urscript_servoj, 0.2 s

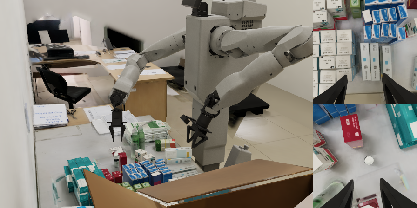R joints -62 -21 87 78 -44 -50 22, 605 124 144, 12 41 -90, 96 -28 0, 38. L joints 34 108 -76 -132 100 15 -24, 339 450 231, 49 -2 -87, -3 -100 0, 52. Camera 960 1702 925, -32 -88 -34, -94 34 0
servoj([-1.0830, -0.3684, 1.5174, 1.3670, -0.7755, -0.8738, 0.3922]) # right
rq_move(147) # right
servoj([0.5880, 1.8770, -1.3216, -2.3024, 1.7489, 0.2666, -0.4271]) # left
rq_move(108) # left

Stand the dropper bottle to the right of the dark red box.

servoj([-1.1045, -0.4949, 1.5058, 1.5260, -0.8867, -0.8971, 0.3051]) # right
rq_move(145) # right
rq_move(107) # left
